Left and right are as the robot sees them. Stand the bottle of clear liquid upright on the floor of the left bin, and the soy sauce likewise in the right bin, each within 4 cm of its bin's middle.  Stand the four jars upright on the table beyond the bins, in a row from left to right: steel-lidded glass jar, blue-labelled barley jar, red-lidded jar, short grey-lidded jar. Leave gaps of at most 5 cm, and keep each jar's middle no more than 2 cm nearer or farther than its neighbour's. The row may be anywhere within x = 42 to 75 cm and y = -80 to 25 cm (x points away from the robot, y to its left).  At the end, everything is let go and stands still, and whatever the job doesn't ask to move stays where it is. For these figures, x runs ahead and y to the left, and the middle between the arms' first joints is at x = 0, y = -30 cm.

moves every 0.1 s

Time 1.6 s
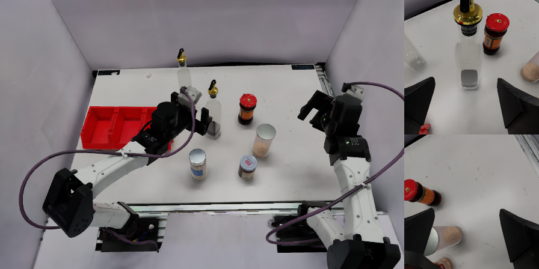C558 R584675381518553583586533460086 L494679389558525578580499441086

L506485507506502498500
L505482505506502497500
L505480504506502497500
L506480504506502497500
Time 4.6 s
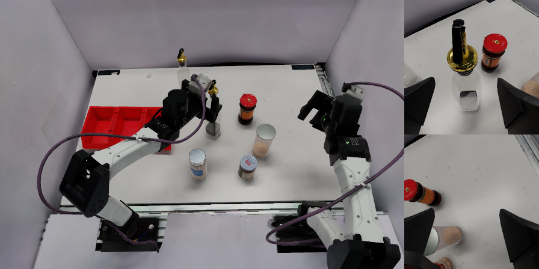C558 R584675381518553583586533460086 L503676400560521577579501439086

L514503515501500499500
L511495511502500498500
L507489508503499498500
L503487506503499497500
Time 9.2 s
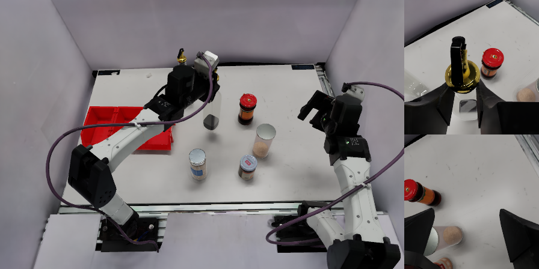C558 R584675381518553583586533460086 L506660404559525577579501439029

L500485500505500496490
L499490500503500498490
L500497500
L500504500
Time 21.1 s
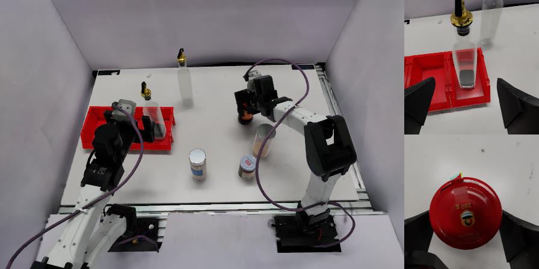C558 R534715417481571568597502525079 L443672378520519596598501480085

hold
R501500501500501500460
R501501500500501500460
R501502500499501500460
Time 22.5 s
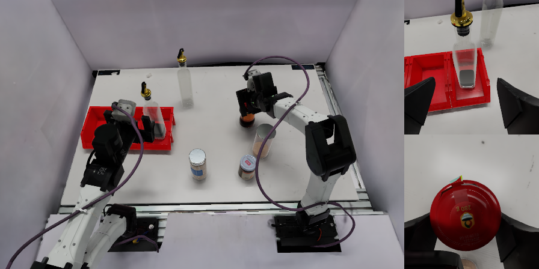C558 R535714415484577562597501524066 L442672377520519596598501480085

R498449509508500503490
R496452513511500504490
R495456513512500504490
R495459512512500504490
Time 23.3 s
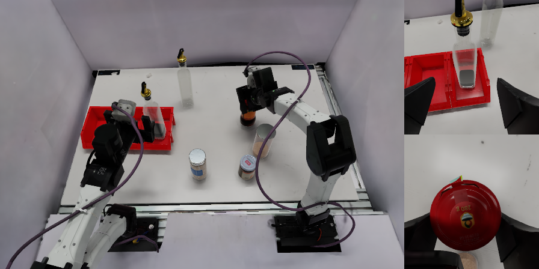C558 R534710415484577561597501524066 L442672377520519596598501480085

R497465510511500504490
R497471507509500503490
R497480506507500502490
R498492505504500501490
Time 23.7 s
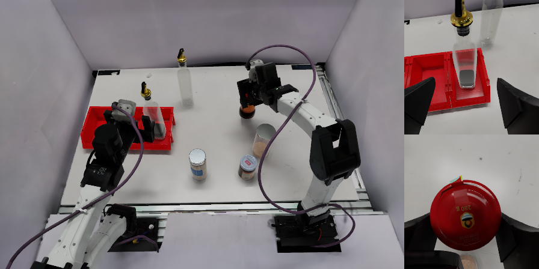C558 R533701418482571568597502525066 L442672377520519596598501480085

R500502503
R501507500
R500508499
R500508499
R502508506497501499490
R503509513496502499490
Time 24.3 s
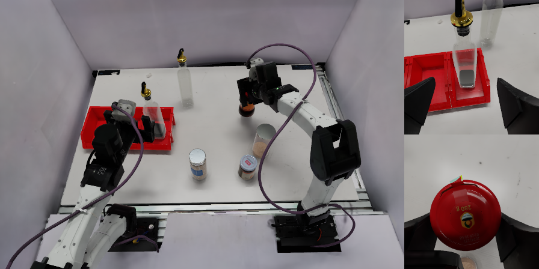C558 R533700418481570569597502525066 L442672377520519596598501480085

R500508529496502499490
R498510542495502499490
R498512548496503499490
R499514547497503499490
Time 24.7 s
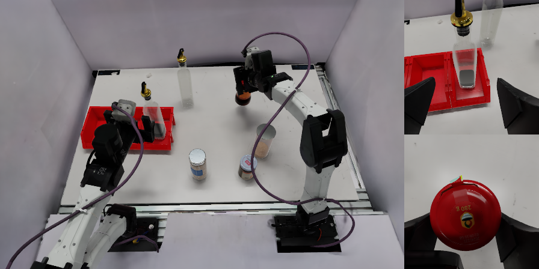C558 R530697433481567572597502523066 L442672377520519596598501480085

R500526533497502499490
R500535522498502499490
R503543510497501499490
R504545505496501499490
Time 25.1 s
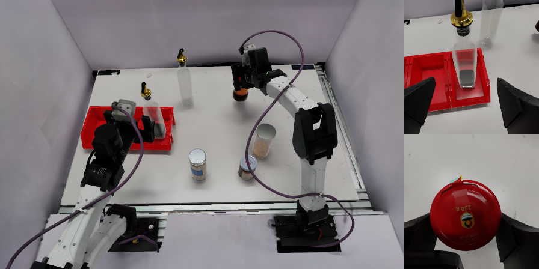C558 R529702439481567572597502523066 L442672377520519596598501480085

R505545501496501499490
R506544499495501499490
R503541497495501498490
R499537495494500498490
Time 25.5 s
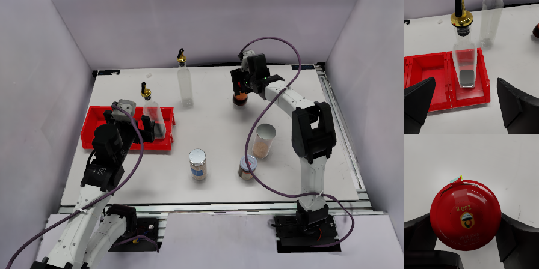C558 R529709439482568571597502523066 L442672377520519596598501480085

R499531496495500498490
R499527496495500499490
R501526497496500499490
R502526496495500499490
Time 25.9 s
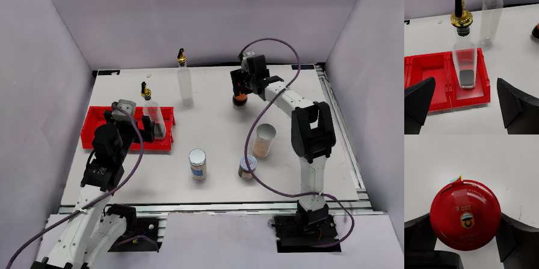C558 R529710439482568571597502523066 L442672377520519596598501480085

R502526496495500499490
R501526495495500498490
R501524495495500498490
R501518496496500499490
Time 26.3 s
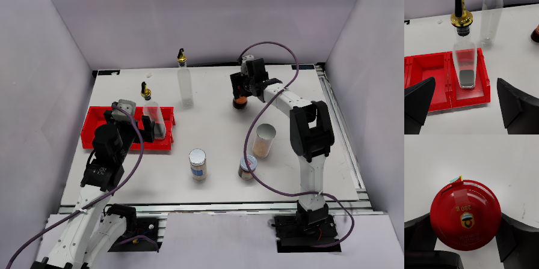C558 R529714439482570570597502523066 L442672377520519596598501480085

R502508498
R501505497
R500504497
R500504497
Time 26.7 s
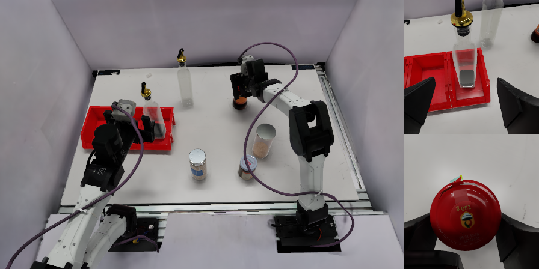C558 R529715439482569570597502523066 L442672377520519596598501480085

R502504497
R501504497
R501504497
R501504497
R501504497
R501504497
R501504497
R501504497
R501504497
R501504497
R501504497
R501504497
R501504497
R501504497498500499516 L505498503500498500500
R501504497498500499516 L510495505501495500500
R501504497498500499516 L526492509501494499500
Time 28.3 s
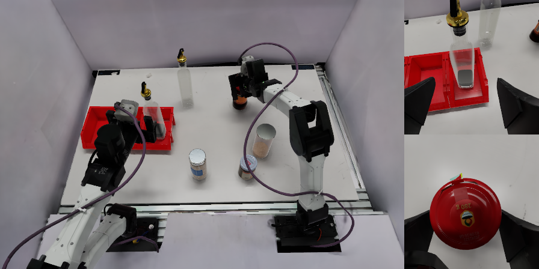C558 R529715439482569570597502523080 L446672377520519596598502479085

R501503497 L538488513501493498500
R503499493 L550484521501492498500
R504496488497500499500 L555482527502490497500
R508487478 L550482537503486497500
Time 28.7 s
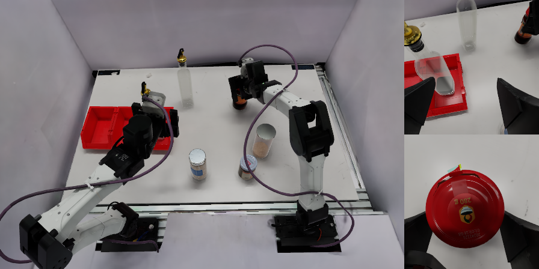C558 R530718436483572567597502523081 L466670382522522595597503477085

R510473470498500499500 L544483543503482496500
R517454461501501500500 L529483552505477496500
R523439457503502501500 L519480558507475496500
R531439457504504501505 L505485567507476496500
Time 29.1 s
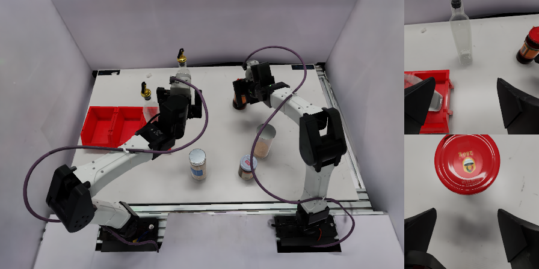C558 R534709424484574566597501522082 L478669399505522597600504493085

R539446459503506501505 L496494572506479496500
R541462466502508500500 L489503565504486497500
R539475470500508500500 L486509556503491498500
R529484477499506500500 L491508539502495498500
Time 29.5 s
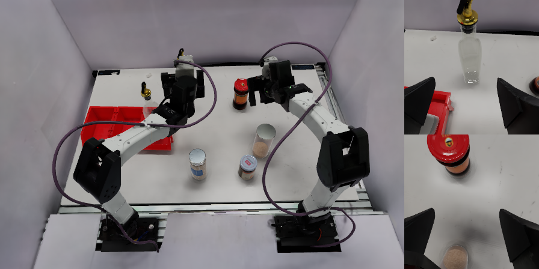C558 R545696415488571569599502516086 L475672419490520597599504509085

R523486483499505500500 L497504530
R514487488500503500500 L503502520501501499500
R508488490 L505502515
R504491493 L505502509
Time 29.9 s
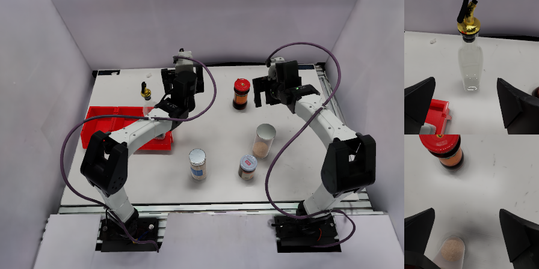C558 R549694412489572569599501514086 L475673424489519597599503511085

R503492495 L504501507
R503494497 L502501505
R503493497 L501500504
R503493498 L501500504
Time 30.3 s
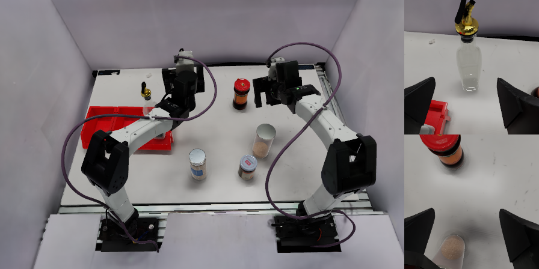C558 R549694411489572569599501514086 L475673425489519598599502510085

R503493498 L501501504
R503493499 L501501504
R502494500 L500501503
R502497500
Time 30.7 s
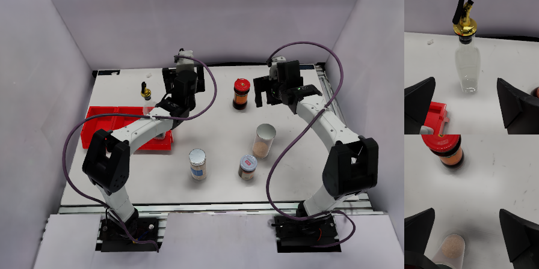C558 R549692410489571569599502514086 L475674426490519598600502510085

R502500501
R502500501
hold
hold
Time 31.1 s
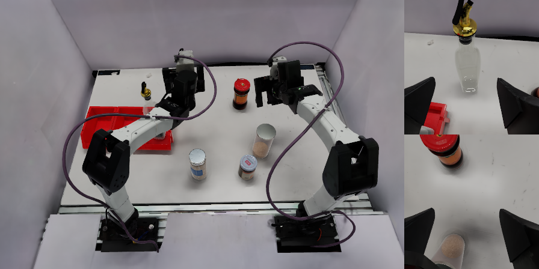C558 R550692410490571569599502513086 L475674426490519598600503509085

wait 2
L498500510
L495500519
L494503533
L494507540
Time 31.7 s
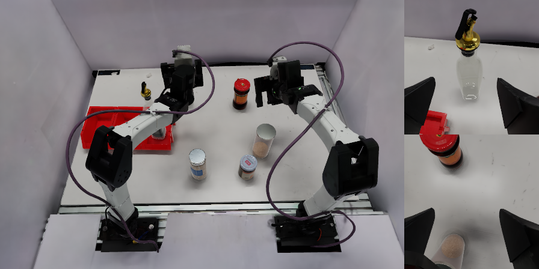C558 R550692411490571569599502513086 L473672433489518598599502511085

L497512541
L499515539
L499515530
L499513524
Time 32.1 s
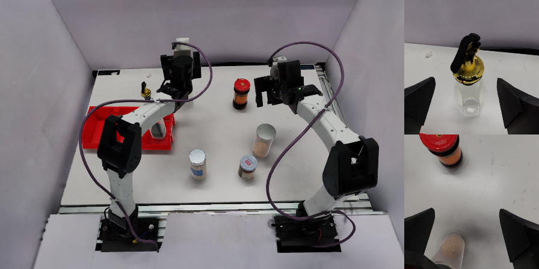C558 R550692411490571569599502513086 L471676445489519597599502511085

L499509516499501500500
L500505512
L505502506
L509503501500502500500
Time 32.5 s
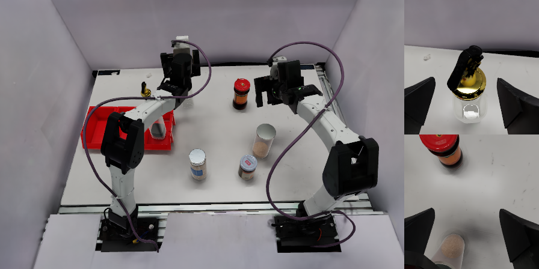C558 R550692411490571569599502513086 L471677449489519598599502511085

L508504499499502501487
L507504498499501501487
L506504499499501501491
L505504499
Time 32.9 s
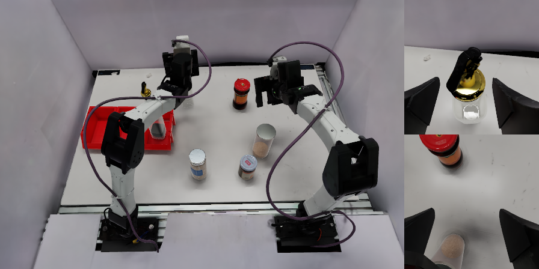C558 R550692411490571569599502513086 L471677449489519598599502511073

L505505499
L505505499
L505505499499501500483
L504503498499501500483
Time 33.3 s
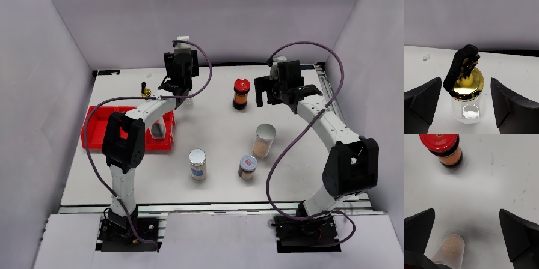C558 R550692411490571569599502513086 L472678449489519598599503510063

L503501498500501500487
hold
hold
hold
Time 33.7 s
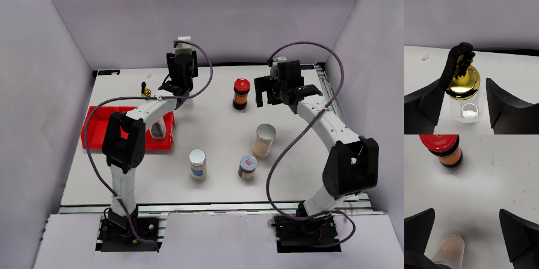C558 R550692411490571569599502513086 L472678449490519598599503510056

L499500499500500500460
L499500499500500500460
L499500499500500500460
L499500499500499500472
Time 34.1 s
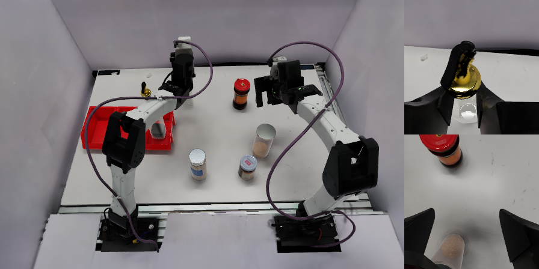C558 R550692411490571569599502513086 L473678449491519598600502509028

L498501499500499500472
L498501499500499500472
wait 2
L498502499499500501490
L498504498498500501490
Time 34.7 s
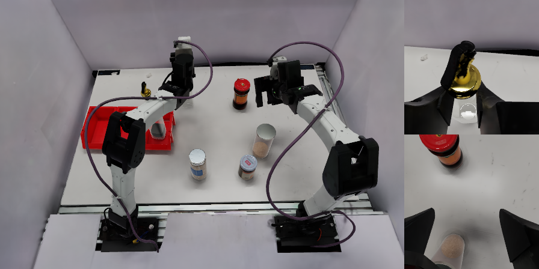C558 R550692411490571569599502513086 L473678449491519598600502509028

L498499497496500502490
L497495495494500503490
L497479495494500503490
L497463495494500503490
L498451497497500501490
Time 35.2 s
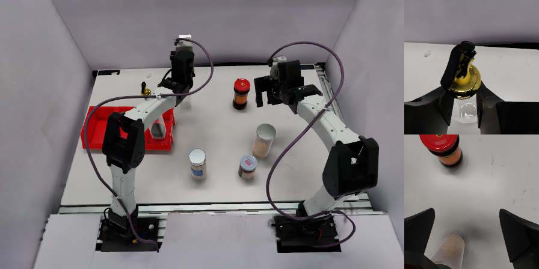C558 R550692411490571569599502513086 L472678448490527596599507509028

L499439500503499499490
L501434504509499495490
L503437507512499494490
L503451506511499494490
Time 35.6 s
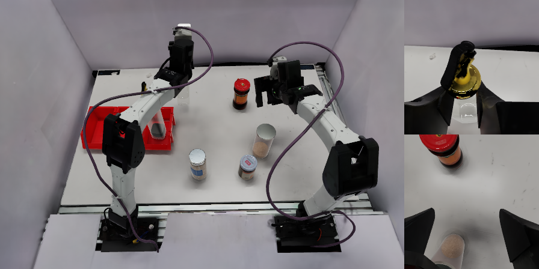C558 R550692411490571569599502513086 L472668448490527596599507509028

L502462505509499495490
L502468504508499496490
L502468505509499496490
L502464505510499495490
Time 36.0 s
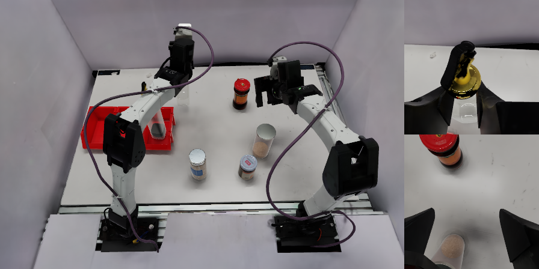C558 R550692411490571570599502513086 L472669448490529595599508508028

L502460505511499494490
L501460504511499494490
L501467504509499495490
L500478502507499496490
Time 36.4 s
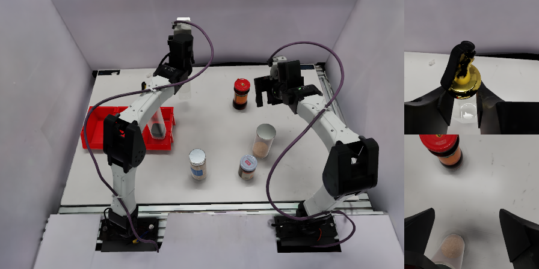C558 R550692411490571570599502513086 L473661449490523597600505509028

L499488501504499498490
L499494500
L498496499
L499497499
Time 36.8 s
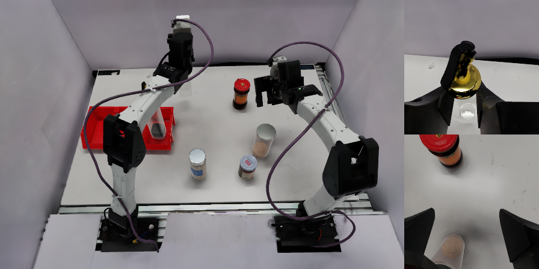C558 R550692411490571570599502513086 L473660449490521597599503510028

L499497499
L499498499
L500498499
L500498499
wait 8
L489496499
L478493500499501500490
L458484495
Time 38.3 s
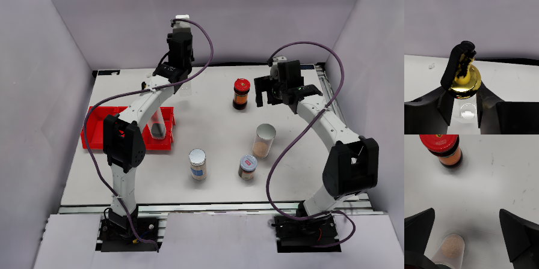C558 R550692411490571570599502513086 L472659449490520597600503509028

L442476490500500500490
L424474479499497501490
L418475471499496501490
L421484464497497502490
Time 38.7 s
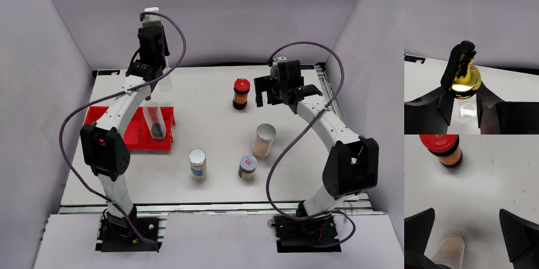C558 R550692411490571570599502513086 L447647444483516597598500517028

L426495462495498503490
L431505462493499503490
L433512463492499503490
L434515463491499502490
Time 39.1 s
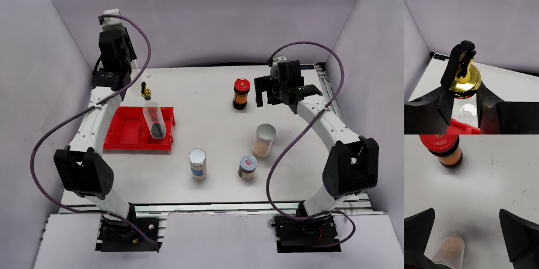C558 R550692411490571570599502513086 L422640430474515596597499526028

L435516463492500501490
L435513462493500501490
L436512462494500501490
L439515466496499501490
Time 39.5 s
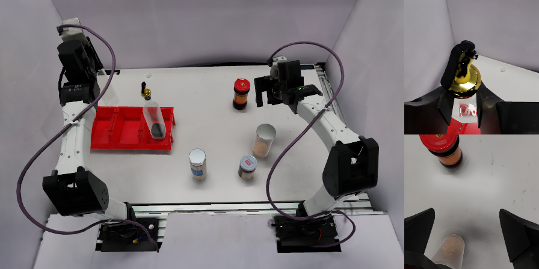C558 R550692411490571570599502513086 L397637416465514593594500535028

L442520470498499502490
L455536481498500502490
L466545491500500502490
L484557503501503502490
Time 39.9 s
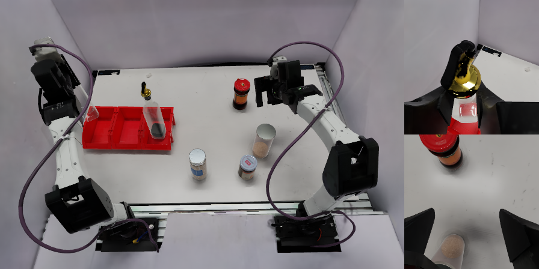C558 R550692411490571570599502513086 L379646405456516589590501544028

L496564509501505501490
L503559510501506501490
L504551509501506501490
L503536507502505502490
